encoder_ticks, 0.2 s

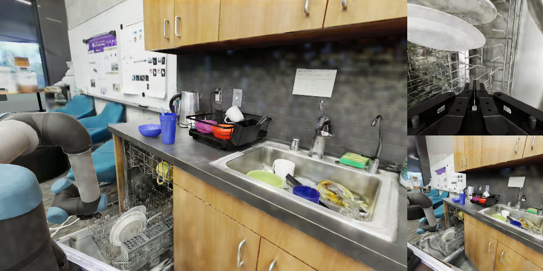R joints -143 -4 79 -183 -114 146, 531 442 273, 47 -16 -87, -80 35 -49, 1. Camera -139 -396 1021, 90 32 -28, 35 -94 4
420,1999,2951,-32,752,3712,1

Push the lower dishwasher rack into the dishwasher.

472,2043,2956,16,799,3801,0
